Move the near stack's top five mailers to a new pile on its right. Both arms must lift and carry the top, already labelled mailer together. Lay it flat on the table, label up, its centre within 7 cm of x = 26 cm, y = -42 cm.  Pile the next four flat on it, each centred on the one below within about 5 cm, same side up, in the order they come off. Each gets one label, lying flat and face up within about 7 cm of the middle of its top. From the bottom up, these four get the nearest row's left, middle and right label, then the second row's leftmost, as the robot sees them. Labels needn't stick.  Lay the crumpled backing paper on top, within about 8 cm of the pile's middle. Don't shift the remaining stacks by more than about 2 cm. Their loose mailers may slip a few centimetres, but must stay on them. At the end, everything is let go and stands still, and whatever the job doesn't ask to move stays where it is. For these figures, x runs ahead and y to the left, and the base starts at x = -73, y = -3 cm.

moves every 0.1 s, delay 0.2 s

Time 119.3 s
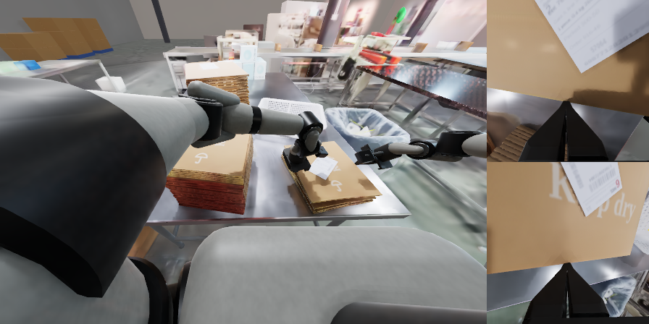C546 R621611348474591532480462590000e616521261 L553614342515597518520515403000e479533306

R491505502499494504500 L508497490500503496500
R497504499498495503500 L500494490500503497500
R503502503499496501500 L493496493
R507498503 L488496495
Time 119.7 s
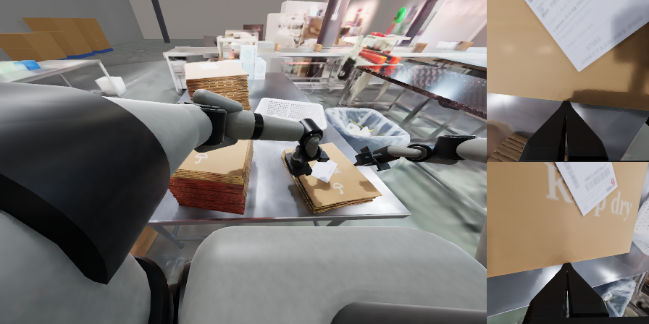C546 R622614350471590533479460589000e617525263 L555617340517597518519514403000e480535307

R511497501 L485496497
R512492494 L489491493
R509486490 L493486488
R506478484 L499479483e497481498
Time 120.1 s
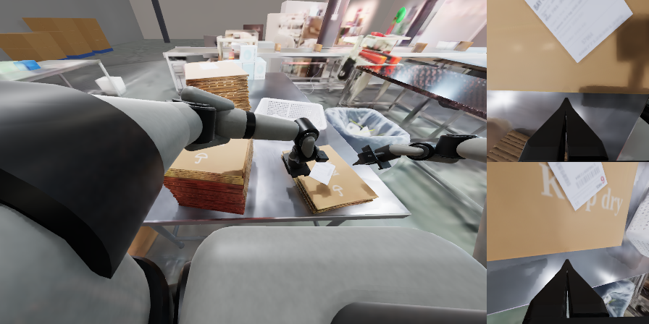C546 R624613351468589533477459589000e617527265 L553614337520596517518514403000e475533306

R507471481 L500475482e500476497
R504478488 L500482491
R502489495 L499495495
R498497497 L498501499
